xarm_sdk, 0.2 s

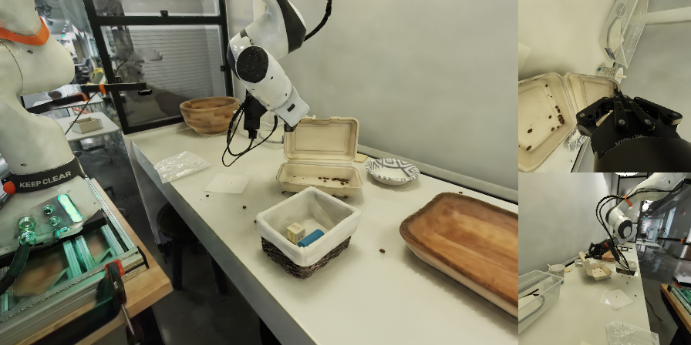R 637 -167 181, 77 31 -55, 46 32 83, 3. Camera 19 -688 405, 58 68 -46, 74 -67 -5
arm.set_servo_cartesian([636.9, -167.2, 180.8, 123.5, 6.1, 116.2])
arm.set_gripper_position(28)

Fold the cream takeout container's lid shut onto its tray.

arm.set_servo_cartesian([597.6, -183.8, 179.2, 112.8, 4.7, 114.8])
arm.set_gripper_position(0)
